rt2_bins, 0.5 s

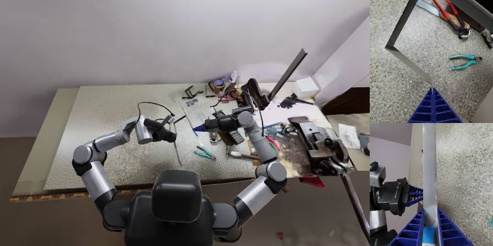R 441 -90 211, 8 89 -45, 21 -46 -86, 22. L 413 24 150, 29 -48 -83, -52 -81 29, 3. Camera 18 -48 1046, 48 2 -87, 5 -100 1

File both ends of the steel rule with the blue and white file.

0 114 124 127 129 128 128 255 128 128 128 128 128 128 255
